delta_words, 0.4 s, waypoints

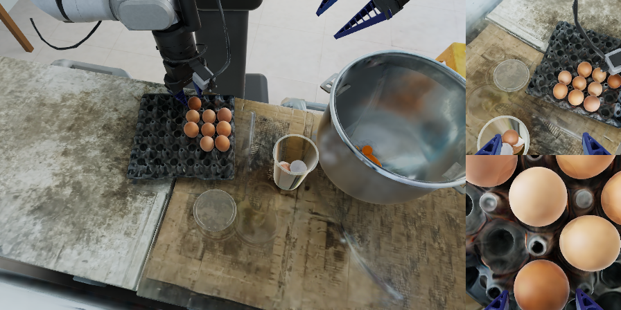R -110 704 536, 18 96 -19, -72 0 -69, 46. L 163 351 430, -71 64 -29, -38 0 93, 58. Camera 783, 0 89 46, 100 0 0

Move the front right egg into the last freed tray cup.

R down 2 away 1 tipaway 0 close 17 L right 0 tipaway 0 open 1
